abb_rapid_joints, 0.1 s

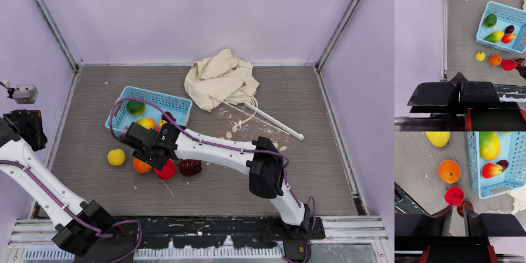R joints 70 123 113 -55 15 1, 207 134 134, 39 30 -87, 86 -45 23, 30. L joints 49 64 86 -78 28 40, 190 434 301, 68 7 -73, 3 -100 -6, 0. Camera -181 16 943, 52 -1 -86, -1 -100 0
T_ROB_R: MoveAbsJ [69.8,123.1,113.3,-55.5,15.4,1.1], vmax, fine, tool0;
T_ROB_R: g_MoveTo 30.0;
T_ROB_L: MoveAbsJ [49.2,63.9,85.6,-77.5,28.3,39.6], vmax, fine, tool0;
T_ROB_L: g_MoveTo 0.0;

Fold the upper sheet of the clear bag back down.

T_ROB_R: MoveAbsJ [70.3,113.4,107.7,-57.0,20.5,1.6], vmax, fine, tool0;
T_ROB_R: g_MoveTo 30.5;
